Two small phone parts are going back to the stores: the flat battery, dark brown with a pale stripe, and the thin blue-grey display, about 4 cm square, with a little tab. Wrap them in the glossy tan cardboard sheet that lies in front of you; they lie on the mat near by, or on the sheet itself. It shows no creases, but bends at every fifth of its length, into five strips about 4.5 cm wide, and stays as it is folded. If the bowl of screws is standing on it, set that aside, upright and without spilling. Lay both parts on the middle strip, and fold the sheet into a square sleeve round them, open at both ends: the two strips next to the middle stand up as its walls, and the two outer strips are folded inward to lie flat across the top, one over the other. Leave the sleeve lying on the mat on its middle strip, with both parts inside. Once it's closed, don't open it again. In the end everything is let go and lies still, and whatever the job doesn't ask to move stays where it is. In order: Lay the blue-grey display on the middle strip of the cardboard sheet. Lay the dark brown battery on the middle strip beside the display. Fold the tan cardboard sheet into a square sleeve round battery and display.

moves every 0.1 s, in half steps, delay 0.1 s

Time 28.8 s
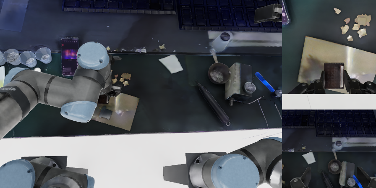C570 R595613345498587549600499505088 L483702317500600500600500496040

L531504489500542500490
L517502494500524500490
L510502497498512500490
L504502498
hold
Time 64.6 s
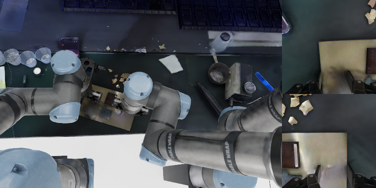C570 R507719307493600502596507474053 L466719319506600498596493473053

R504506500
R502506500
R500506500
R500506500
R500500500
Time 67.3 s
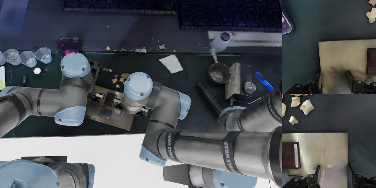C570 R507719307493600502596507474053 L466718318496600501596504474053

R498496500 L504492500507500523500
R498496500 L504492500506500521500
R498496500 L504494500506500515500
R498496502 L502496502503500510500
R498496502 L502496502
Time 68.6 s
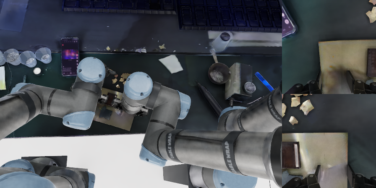C570 R507718307494600501596506474053 L466717318485599504595516474053

R496492502493500473500 L504484500486500449500
R496490502492500467500 L504486500489500457500
R496488502490500463500 L504488500492500467500
R492482503496500482500 L506488499495500476500
R490476503501500506500 L506486499496500484500
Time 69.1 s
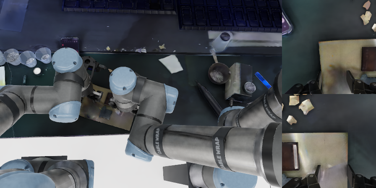C570 R506718307509600498596491474053 L467715318506600498596494474053

R490476503506500517500 L506488499499500490500
R490474503510500533500 L506486499499500492500
R490472503513500541500 L508486499499500492500
R490474503513500543500 L506488499499500492500
R492478503511500541500 L506488499499500490500
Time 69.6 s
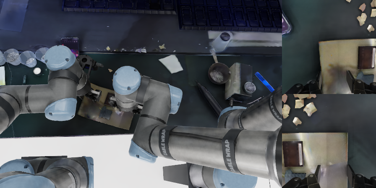C570 R506714308500600500596500473053 L467714318511599497596488474053

R500480500511500543500 L500488502496500480500
R508482497511500543500 L494488503493500471500
R510484497510500539500 L490488503493500471500
R514496496513500541500 L489496505490500463500
R516506496513500545500 L487504505489500457500
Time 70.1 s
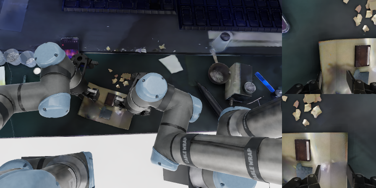C570 R505712308478597506594523474053 L467712318522597494594477474053

R514510496510500539500 L489506507490500461500
R504508500510500535500 L500506502492500465500
R492504503509500531500 L510504501493500469500
R489502505507500523500 L514500498495500474500
R485500506504500516500 L518498498496498482500
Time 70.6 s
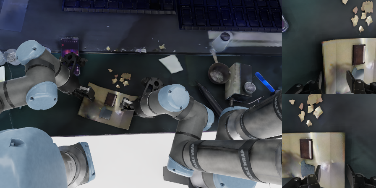C570 R506713307459591511587542476053 L466713318540591489588459476053

R483498506503500510500 L520494498497498490500
R483496506 L520494498
R481496506 L520494498
R483496506 L518494498
R487496505 L514494498
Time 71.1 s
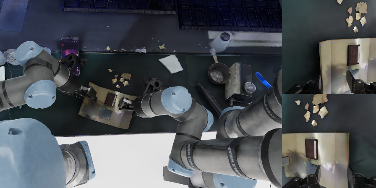C570 R503712308454588513585547477053 L469713317545588487585453477053

R494496503500500504500 L502492502
R502494500503500506500 L494490503
R504494500503500506500 L492490503
R508496499503500508500 L489486505
R506496499503500510500 L489484505502500498500
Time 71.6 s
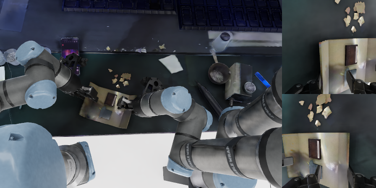C570 R502711308452587513584550477053 L470712317545588487585453477053

R506496499503500510500 L489482505
R504496500503500510500 L489482505
R504496500501500510500 L490482505
R504498500501500508500 L491484507502500498500
R504498500501500508500 L492484505
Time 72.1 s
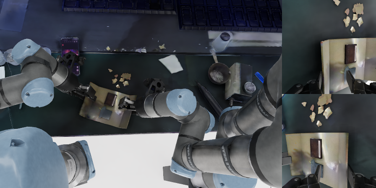C570 R503710308448584515581554478053 L468710317546588487585452477053

R504498500503500508500 L492486505
R504498500503500506500 L492486505500500498500
L494488505
R502498500502500504500 L494488505
R502498500500500504500 L494488505
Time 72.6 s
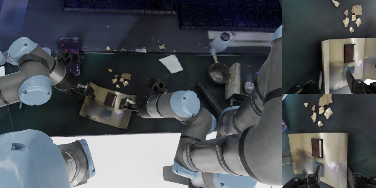C570 R503710308445582515579557478053 L468709318547587487584451477053

R502498500501500506500 L494488505
L494488505502500498500
L494490505
R502500500502500504500 L494490505
R502500500 L494490505
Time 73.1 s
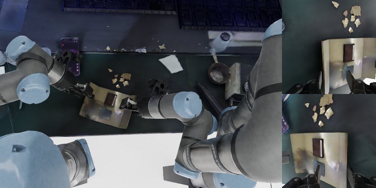C570 R503710308443580516577560478053 L467707318547587487584451477053

R502498500502500504500 L494490505
L494490505
R500498500500500504500 L494490505500500498500
L496492504
L496494502
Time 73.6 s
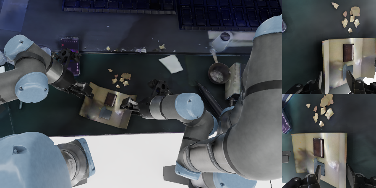C570 R504709308441579517576561479053 L466706318548587487584450477053

L498494502
L498496502
L498496502
hold
hold
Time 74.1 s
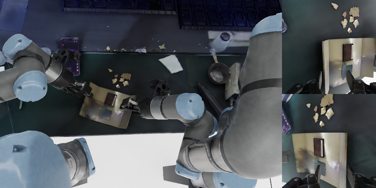C570 R504709308440578517576562479053 L466706318548586486583450477053

hold
hold
hold
hold
R502498500504500514494 L510498499500500500490
R506496499509500527494 L520496498500500500490
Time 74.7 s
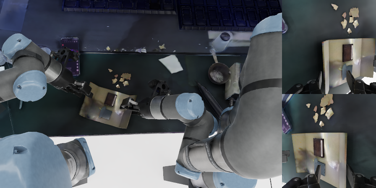C570 R504709308440578517576562479053 L466705319548586487583450477053

R508502501507500527486 L530498497500500500480
R510504503506500521486 L538502496500500500480
R513508505503500512488 L544506495500500500485
R510508503503500506492 L536508496500500500490
R506510503500500502489 L538512494500500500493
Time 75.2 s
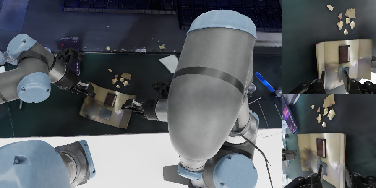C570 R504710309432571519568571481041 L470705319548587487584450477035

R505510506500500502493 L538516494
R503512506500500500494 L542518493
R501512508500500500494 L546520493
R501510506 L538516494
R499510506 L536518494
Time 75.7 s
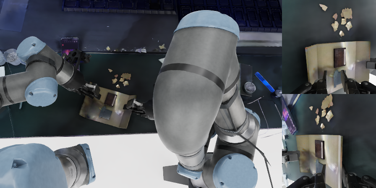C570 R505711309432570519568571481033 L476707318548587488584450477031

R497510508 L532520495
R497510508 L532524495
R495512509 L534526494
R495512507 L531530493
R493514507 L529534491
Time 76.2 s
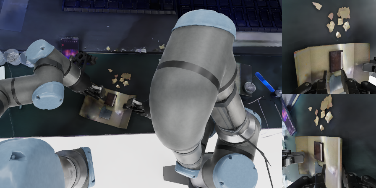C570 R504713311432570519568571481033 L480710318548587488584450477031

R490510505 L521534492
R489508505 L515530492
R488506503 L510524495
R490504503 L506518495
R492494503 L504512496
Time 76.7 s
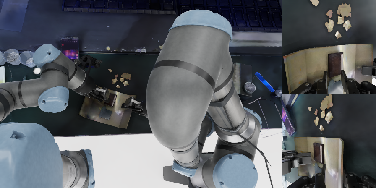C570 R503714312431570519568571481033 L483714317548587488584450477031

R494486501 L504508496
R494472501 L502506496
R492464501 L502504496
R492460501 L502502496
R490458503
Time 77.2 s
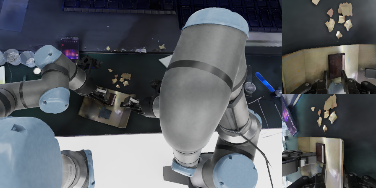C570 R502711312432570519568571481033 L484715317548587487584450477031

R488456503
R484456504
R480458504
R479460506
R477464507
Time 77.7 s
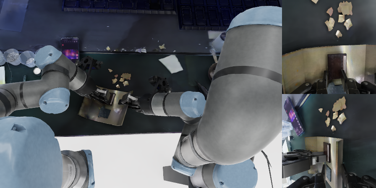C570 R500705312432570519568571481033 L484715317548587487584450477031

R475466507
R475472507
R477478507
R482484504
R488490503
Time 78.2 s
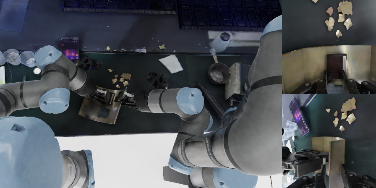C570 R496700313432570519568571481033 L484715317548587487583450477031

R492494501 L494488503
R496498500 L490478503
L486468504
L483460506
L487466505
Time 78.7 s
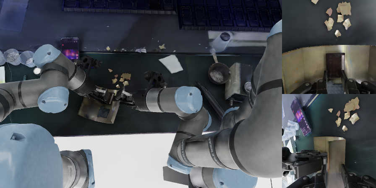C570 R495699314432570519568571481033 L483713317548587487583450477031

R502502500 L485464506
R504502498 L484462504
R506502497 L484458504
R508504497 L482456504500500498500
R510504497 L482454504
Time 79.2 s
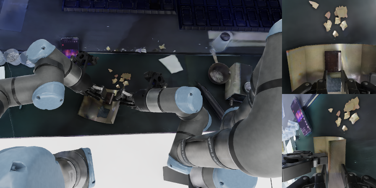C570 R495699314432570519568571481033 L481707317548587487583450477031

R510504497 L482452504
R510504497 L482452504
R508504499 L484460504500500498500
R511508495500500498500 L476470505500500496505
R515512492497500494500 L468480505497500494505
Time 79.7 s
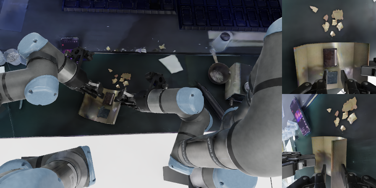C570 R496700313432570519568571481033 L478701317549586487583449477031

R519516490497500492500 L460486506497500492505
R521520488497500488500 L456490507497500492505
R521522486497500488500 L454498507499500492500
R519522486496500486500 L454506505499500492500
R517522486496500486500 L454512505499500490500
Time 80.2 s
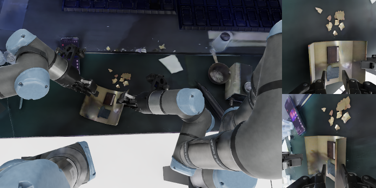C570 R499702312435573518571568480033 L473699318552584486581446478036

R515520488497500488500 L460514504497500492500
R509522489496500486500 L472524501497500494500
R507526489496500484500 L482532500
R503528490496500482500 L492540497
R501522492496500486500 L496534496
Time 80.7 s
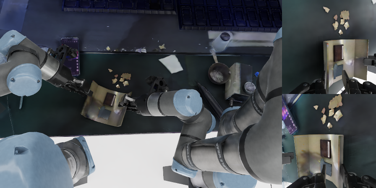C570 R501706310440578517575562479033 L468701319555582485579443478036

R497522494497500490500 L504536496
R496520498497500494500 L510536495
R494522501 L515540494
R492524501 L521542494
R492524501 L523544493
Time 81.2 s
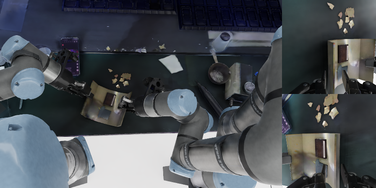C570 R500709309444581516578558478033 L468707318555582485579443478036

R492520501 L521540494
R488522503 L523536493
R482522504 L525532491
R481518506 L523524491
R481514506 L521518494
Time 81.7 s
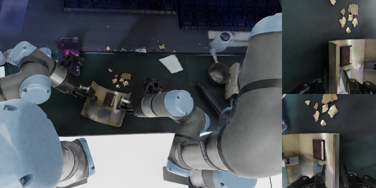C570 R499713310444582515579558478033 L472712317555582485579443478036

R482506504 L519510494
R484500504500500498500 L517502494500500502500
R484496504500500496500 L517498494500500504500
R484494504499500492500 L517494494503500506500
R483488506499500492500 L520490496503500506500
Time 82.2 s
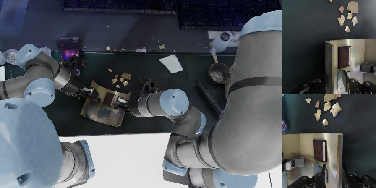C570 R496714310445582515579557478033 L474714316555582485580443478036

R481486506499500494500 L521488494503500506500
R479484506 L523488493
R479484506498500496500 L523488493501500506500
R482488504 L519490494
R488490503 L513492495
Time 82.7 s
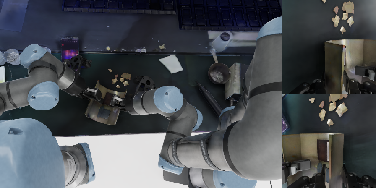C570 R493712311448584515581554478033 L477712316552584486581446478036

R494492501500500498508 L508494497500500502505
R500492500500500500508 L502494500500500500505
R504488500500500500511 L498488500500500500508
R506482499500500500511 L494484501500500500508
R520462496500500500508 L481462506500500500506
